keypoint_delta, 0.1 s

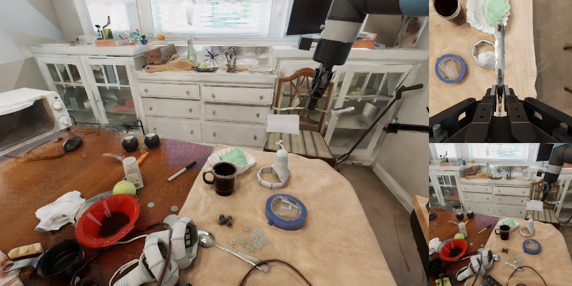R 271 186 519, -10 99 3, 36 1 93, 10. Camera 451, 0 52 85, 100 1 0

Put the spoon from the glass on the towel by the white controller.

R499527511504501508497501490
